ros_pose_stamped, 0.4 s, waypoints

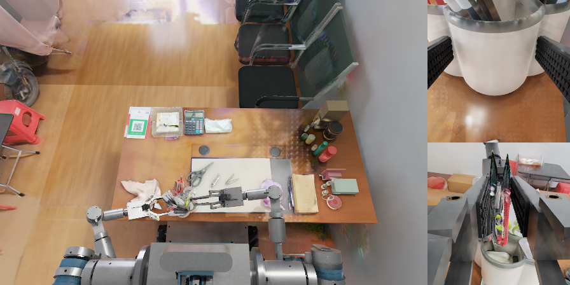R 284 42 198, -9 98 -20, 99 11 10, 19. L 298 182 51, 25 -91 -34, -96 -27 0, 74. Camera 55 -37 1365, 41 0 -91, 1 -100 0
right_pose: {position: {x: 0.2844, y: 0.0417, z: 0.1981}, orientation: {x: -0.493, y: -0.598, z: -0.449, w: 0.444}}
right_gripper: {position: 0.0193}
left_pose: {position: {x: 0.2983, y: 0.1820, z: 0.0505}, orientation: {x: 0.651, y: -0.496, z: 0.458, w: 0.347}}
left_gripper: {position: 0.0736}

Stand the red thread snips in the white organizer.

right_pose: {position: {x: 0.2829, y: 0.0592, z: 0.1865}, orientation: {x: -0.491, y: -0.602, z: -0.450, w: 0.440}}
right_gripper: {position: 0.0000}
left_pose: {position: {x: 0.2984, y: 0.1818, z: 0.0506}, orientation: {x: 0.651, y: -0.496, z: 0.457, w: 0.348}}
left_gripper: {position: 0.0553}
